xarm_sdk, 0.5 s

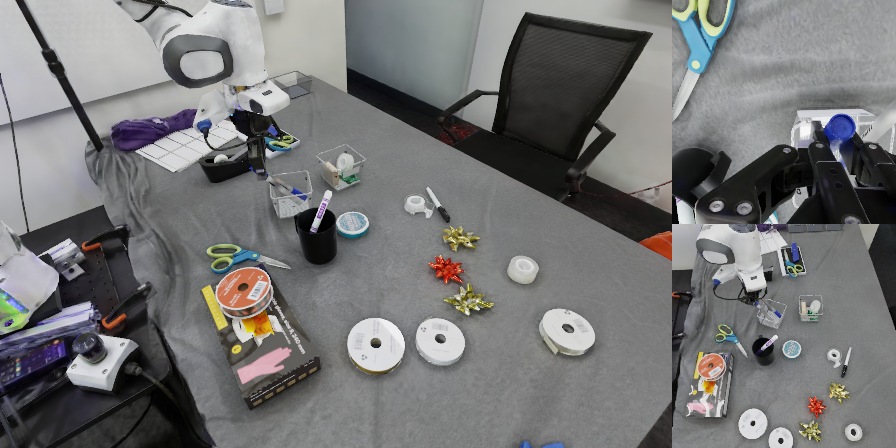R 516 -24 137, -4 1 -100, 48 88 -1, 17. Camera 264 -721 618, 40 62 -67, 82 -57 -5
arm.set_servo_cartesian([516.1, -24.2, 136.8, -179.6, -2.3, 151.3])
arm.set_gripper_position(160)

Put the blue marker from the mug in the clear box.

arm.set_servo_cartesian([519.3, -24.3, 116.9, -180.1, -1.0, 151.6])
arm.set_gripper_position(0)
